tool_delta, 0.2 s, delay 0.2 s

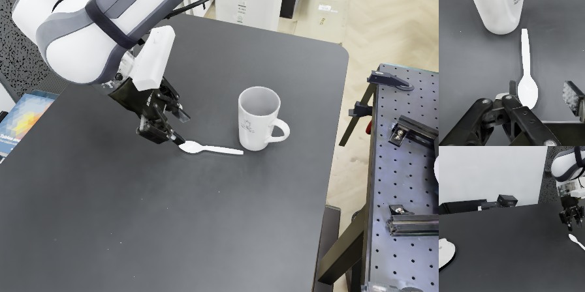R -77 539 433, 59 80 -6, -10 0 -99, 56. Camera 620, 0 81 59, 100 0 0

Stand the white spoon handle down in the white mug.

R490492497500503500499
